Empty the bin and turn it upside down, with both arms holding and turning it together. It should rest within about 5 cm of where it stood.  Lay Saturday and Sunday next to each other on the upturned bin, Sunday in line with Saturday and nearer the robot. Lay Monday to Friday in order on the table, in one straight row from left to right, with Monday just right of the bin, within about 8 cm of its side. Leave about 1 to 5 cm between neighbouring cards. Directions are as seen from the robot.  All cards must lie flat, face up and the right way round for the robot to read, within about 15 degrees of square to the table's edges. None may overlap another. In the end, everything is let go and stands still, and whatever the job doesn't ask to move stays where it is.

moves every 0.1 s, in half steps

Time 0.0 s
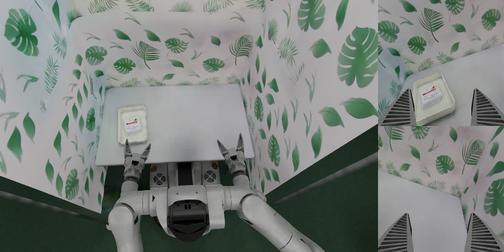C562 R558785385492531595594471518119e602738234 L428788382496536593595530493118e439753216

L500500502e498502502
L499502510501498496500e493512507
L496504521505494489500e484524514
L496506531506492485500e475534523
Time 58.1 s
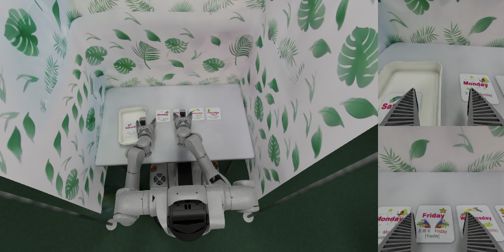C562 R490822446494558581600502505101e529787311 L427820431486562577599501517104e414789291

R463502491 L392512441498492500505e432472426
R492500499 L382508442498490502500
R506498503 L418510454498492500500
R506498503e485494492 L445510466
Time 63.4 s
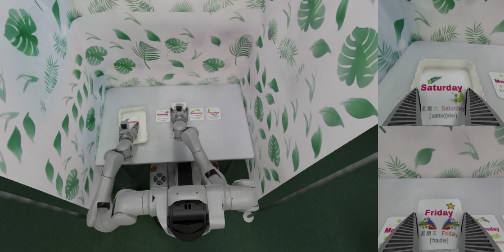C562 R486815451494559581600503505092e522783317 L404818425484563576598502519093e387772282

R508498503 L498492502
R509498505 L497490504
R507496505 L499490504
R507496505 L499492504
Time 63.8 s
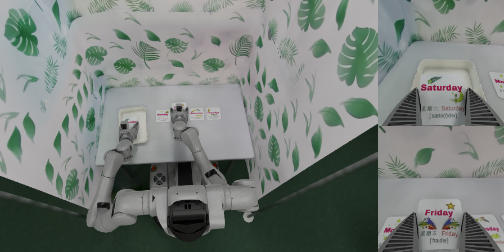C562 R486815451494559581600503505092e522783317 L404818426484563576598502519092e387772282

R506498503 L500494504
R504498503 L500496502
hold
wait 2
R511504505e508504499
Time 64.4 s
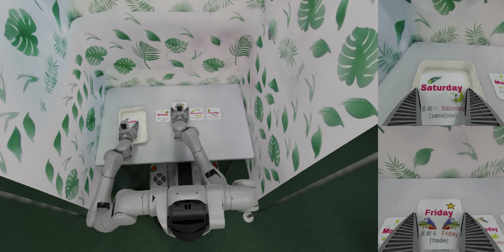C562 R487815451495558581600503505092e523783317 L404817426484562577598502519092e387772282

R542520513e522510501
R587538521498502502500e542518501
R632554524e560526499
R666556522496502500500e578528496
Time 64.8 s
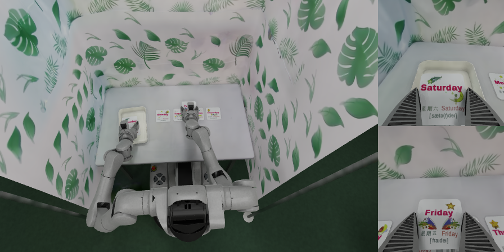C562 R502820456494558581600505503092e530786318 L404817426484562577598502519092e387772282

R689548513e592526495
R702530507500500498500e599524490
R705510499502498498500e603518483
R694492488503498496500e601510484
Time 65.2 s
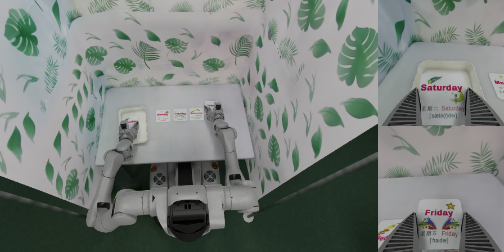C562 R547824460494557582600506503092e551790317 L404817426484562577598502519092e387772282

R671476481503496494500e593504483
R638470477503496492500e581498484
R602472479501496494500e561496488
R557486485e537496491
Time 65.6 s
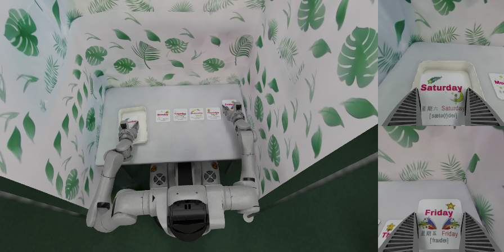C562 R573817457494554584600503505092e565790314 L404817426484562577598502519092e387772282

R523500489e515498494
R501506492
R495508493
R497508494
R497508494
R497508494
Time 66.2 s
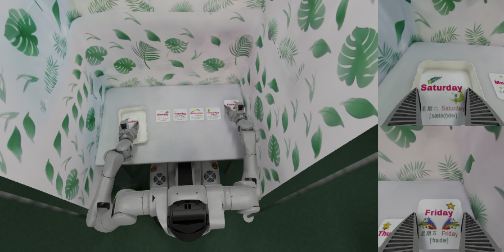C562 R575817457494555583600502505092e566790314 L404817426484562577598502519092e387772282

R498506496
R498502498
hold
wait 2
R498530500496500499500 L528500515
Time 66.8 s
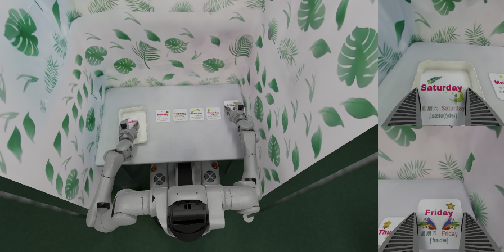C562 R574818456494556583600502506092e567790314 L405817426484562577598502519092e388772284

R500560500490500499500 L556500531500504500500
R500568502486500498500 L595498553500508500500
R505558505486500498500 L613494567500508500500
R505536505492500497500 L626488575502510500500e569540604
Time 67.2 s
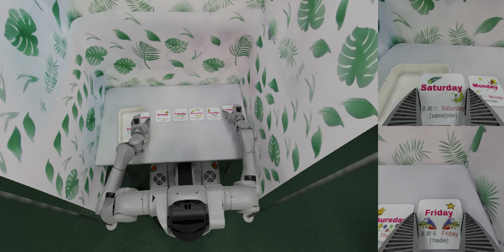C562 R574831456494563577600503506092e566789317 L424818436488563577599502514092e395777298

R505518505 L625486579502510500500e579534601
R503506506 L634490576500510500500
R503498506 L632490576500508500500
R503496506 L591528555494506499500
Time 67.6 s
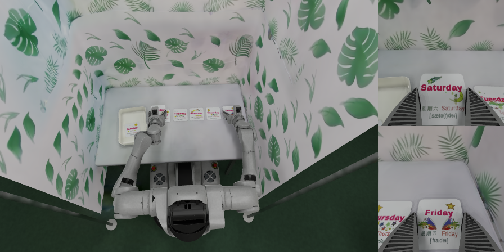C562 R574832456494564576600503506092e567789317 L450819450493564577600502507092e409781316

R502496504e512498497 L551564534486504498500
R502496504e514498496 L520578514484502500500e538504528
R502498504 L509570505486500500500e532506516
L508550497490500499500
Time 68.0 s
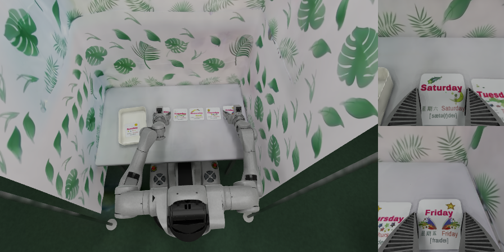C562 R574832456494564577600502506092e568789317 L453832453494571571600502507092e415781322

L504526498
L504510500
L504506498
L502504498
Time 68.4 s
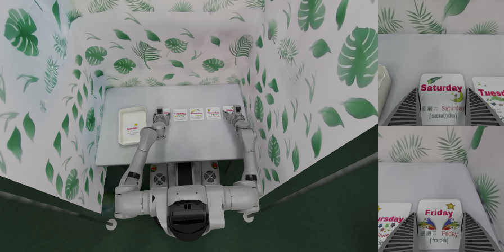C562 R574832456495564577600502506092e568789317 L454833453494571570600502507092e415781323

L502504498
L502504498
L502504498
L502504498
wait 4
R500500500500500500514 L500500500500500500514
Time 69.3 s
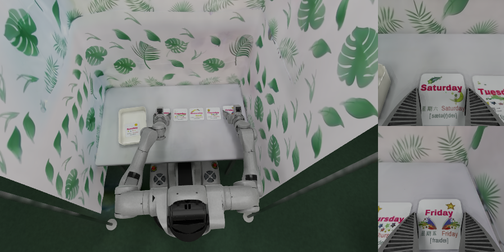C562 R574832456494564577600502506094e568789317 L454834453494571570600502506094e415781322

R500500502500500500511 L500500502500500500511
R496476500506502501506 L500470500508500499507
R492448501510502503500 L500438500514500500500
R452442504511502505492 L465430476516498502500
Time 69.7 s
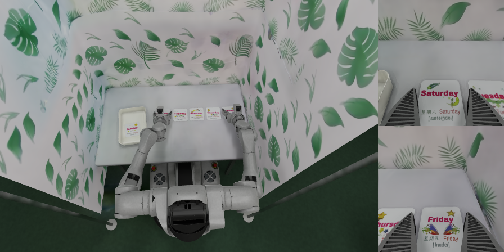C562 R573827457495561579600502505102e567789316 L455828453495568573600501505101e414782321

R416450504509504507492 L430434454516494502500e472520421
R380470507505506509486 L402470427508492501500e465520397
R372480510503506510491 L396500410500492500500
R369482512501506510486e413494511 L390514405498492500505
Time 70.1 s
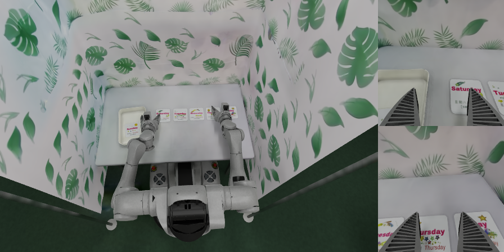C562 R550822457495557582600508501080e550790316 L433819439490562578599501512102e406784300

R373480514501508510491e417488510 L390514405498492500505
R371482514501508512486 L390514407498492500505
R373482516501506512491 L392512409498492500500
R405484514501504508492 L419512427
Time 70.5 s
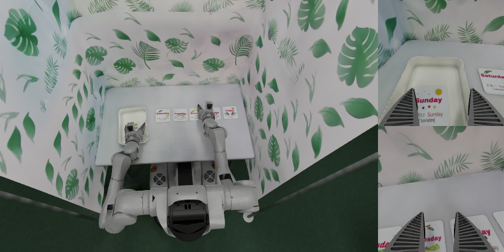C562 R525820459494557582599514497062e535788317 L411820423485562577598501518106e397780280

R435486510503504506500 L445512444498496500500
R473490507 L474506471
R493494505 L493502489e491490489
R506496503 Le490492499
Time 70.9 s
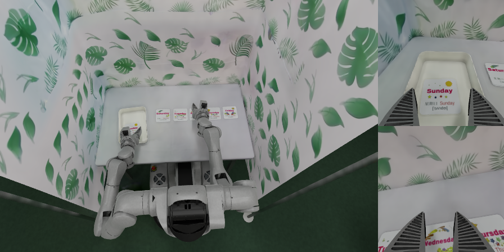C562 R518819460494556582598517496060e530786317 L407821418484562577598501519106e395777273

R506496503 L496498500
R506496503
R506496503
R504496503
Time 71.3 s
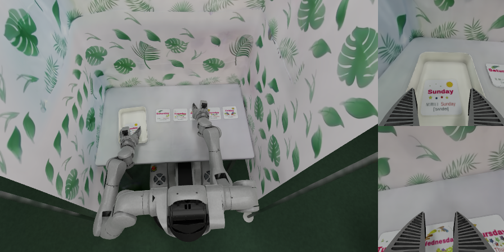C562 R519819460494556582599516496060e530786317 L406821418484562577598501519106e394776273

R504496503
hold
hold
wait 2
L494522517490500499500
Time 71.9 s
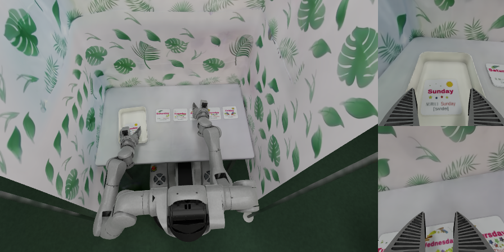C562 R519818460494556583599516496060e530786317 L406822418484563576598501520106e394777275

L490544531479498496500
L487544544477496497500
L489540546477496497500
L496522531488498497500e489492562
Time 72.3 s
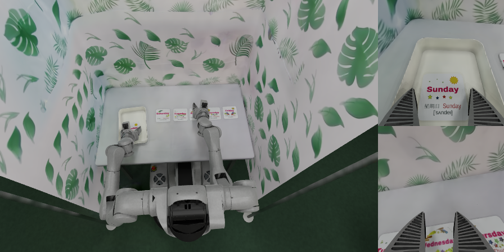C562 R519818460495556583599516495060e530786317 L405832424484575564598502522106e396780290

L498506516e478482521
L491506505
L496512500
L500512500
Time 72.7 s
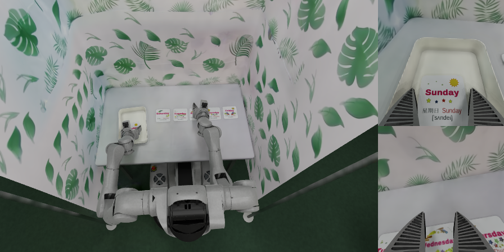C562 R519818460495556583599516495060e530786317 L404833425484575564598502522106e393777292

L500512500
L500508500500500500494e486488498
L500504500500500500494e484486500
L496500499500500500488
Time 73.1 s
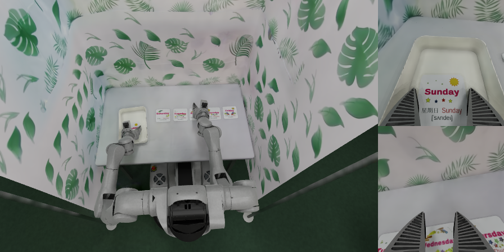C562 R519818460495556583599516495060e530786317 L404835425484575564598501522100e392776292

L500502496500500500492
L500502498500500500488
L500502498498500500492
L500502498498500500495
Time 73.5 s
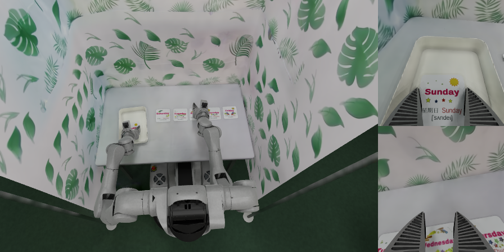C562 R519818460495556583599516495060e530786317 L404834425484575564597502522088e392776292

hold
hold
hold
L500492498500500500507
L500482498
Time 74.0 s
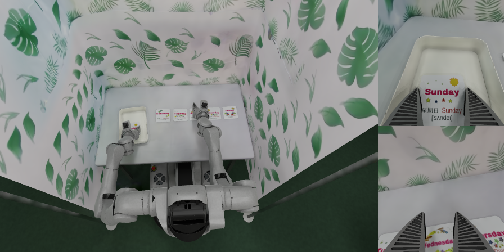C562 R519818460495556583599516495060e530786317 L404834425484575564598502522088e392776292

L500474500
L499468504
L499450506512500503500e484486482
L499432506523500505500e480484456
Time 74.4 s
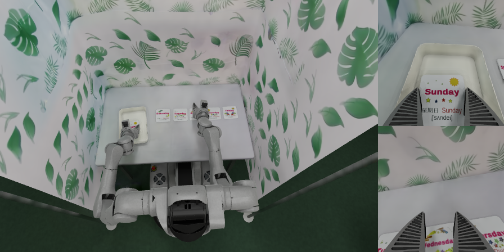C562 R519818460495556583599516495060e530786317 L404827425484572567598502522088e391775291

L526432517525502507500
L556438531523506505500
L597462553514510500500
L615480568508510499500e554536578
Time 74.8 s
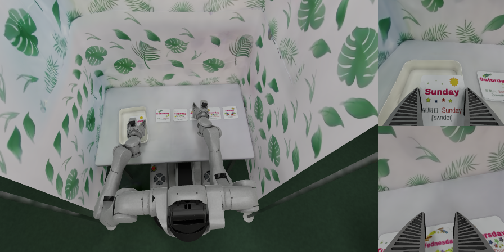C562 R519818460495556583599516495060e530786317 L415819430485564575598502518088e392776291

L619480580504510500500e568538596
L625480581504510498500
L623478582504510500500
L621478582504510500500
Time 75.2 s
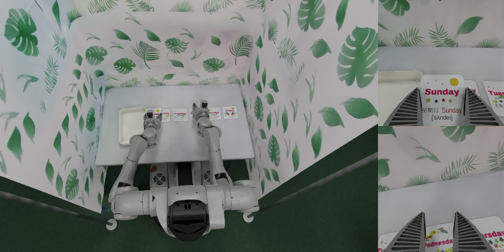C562 R519818460495556583599516495060e530786317 L444819446492563577600502509088e406781311

L588510564496506499500
L556546546488504497500e555500558
L523558525486500498500e543502535
L515558508486500498500
